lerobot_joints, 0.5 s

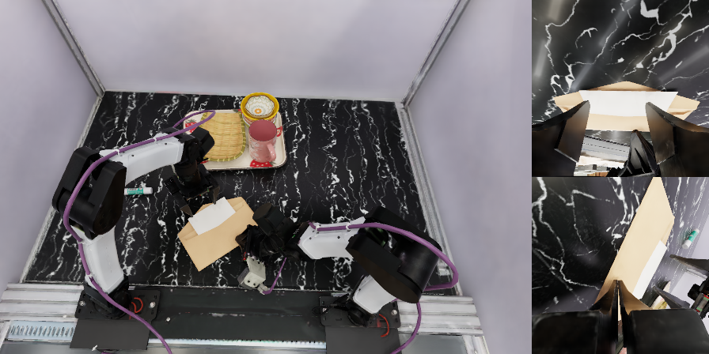R joints 53 92 30 11 -27 -109, 174 13 19, -2 72 -69, 14 69 71, 0. L joints -27 111 77 -59 1 -64, 274 130 32, -5 1 -100, 61 -79 -4, 70. Camera -128 -50 870, 52 -1 -86, 3 -100 2
{"right_j1.pos": 53.5, "right_j2.pos": 91.6, "right_j3.pos": 29.9, "right_j4.pos": 10.6, "right_j5.pos": -26.6, "right_j6.pos": -109.0, "right_grip.pos": 0, "left_j1.pos": -27.1, "left_j2.pos": 111.4, "left_j3.pos": 76.7, "left_j4.pos": -58.8, "left_j5.pos": 1.2, "left_j6.pos": -64.3, "left_grip.pos": 81}

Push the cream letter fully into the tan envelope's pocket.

{"right_j1.pos": 53.5, "right_j2.pos": 91.6, "right_j3.pos": 29.9, "right_j4.pos": 10.6, "right_j5.pos": -26.6, "right_j6.pos": -109.0, "right_grip.pos": 0, "left_j1.pos": -25.8, "left_j2.pos": 111.2, "left_j3.pos": 77.6, "left_j4.pos": -55.6, "left_j5.pos": -2.1, "left_j6.pos": -63.9, "left_grip.pos": 21}
